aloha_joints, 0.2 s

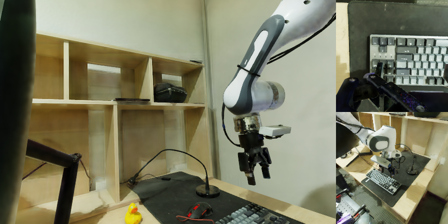R joints -9 5 -11 -136 -3 134 -18, 439 -167 161, -15 0 -99, 3 100 0, 87. Camera 148 390 367, 82 -56 7, -56 -83 -5
[-0.151, 0.092, -0.194, -2.370, -0.044, 2.340, -0.315, 0.99]

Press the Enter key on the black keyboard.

[-0.152, 0.099, -0.194, -2.360, -0.043, 2.337, -0.316, 1.00]
